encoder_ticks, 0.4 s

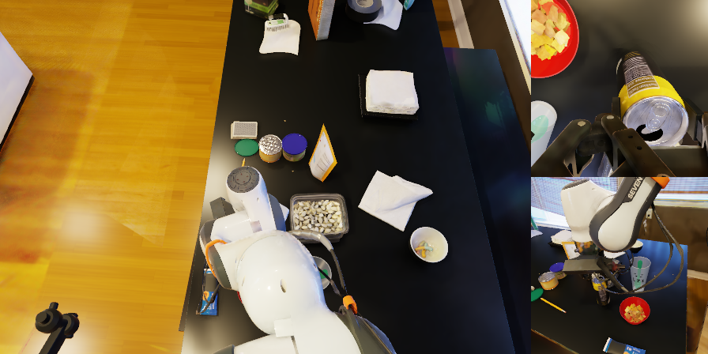R joints 28 21 0 -126 -9 146 90, 499 246 145, 4 -8 -100, 82 58 -2, 55. Camera 183 132 1138, 44 13 -89, 29 -96 0
2366,2285,2043,617,1947,3710,3072,55

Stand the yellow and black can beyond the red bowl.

2375,2293,2041,595,1939,3752,3095,55
